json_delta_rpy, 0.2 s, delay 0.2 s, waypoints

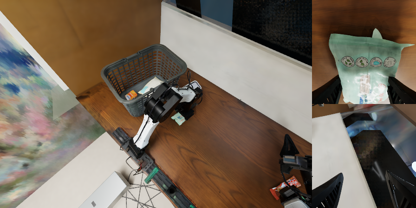R 406 -195 365, 63 72 29, -4 -35 94, 72. L 368 216 19, -2 1 -100, -9 -100 0, 66. Camera -44 64 819, 38 36 -85, 69 -72 0

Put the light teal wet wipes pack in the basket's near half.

{"right": {"position": {"x": 0.1, "y": 0.7, "z": -0.5}, "rotation": {"roll": 0.1, "pitch": 0.3, "yaw": 0.2}}, "left": {"position": {"x": 5.5, "y": -0.9, "z": 18.9}, "rotation": {"roll": -0.1, "pitch": 0.0, "yaw": -0.4}, "grip": 0.63}}
